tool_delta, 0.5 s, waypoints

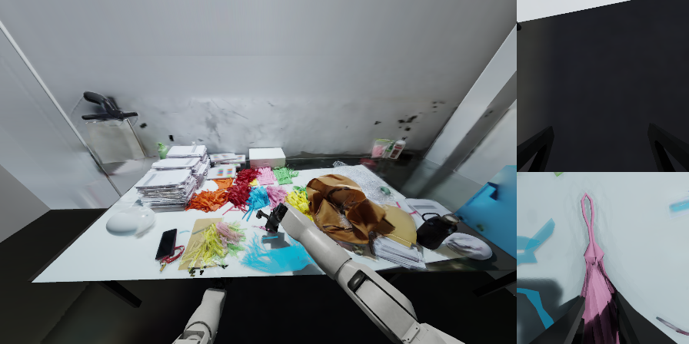R 56 756 540, -32 92 20, 32 -9 94, 28. L -232 1066 441, -8 63 77, 99 16 -3, 89. Base. Camera 775, 0 55 84, 100 0 0

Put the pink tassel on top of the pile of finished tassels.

R514491475503500501495 L500500500 B500500500
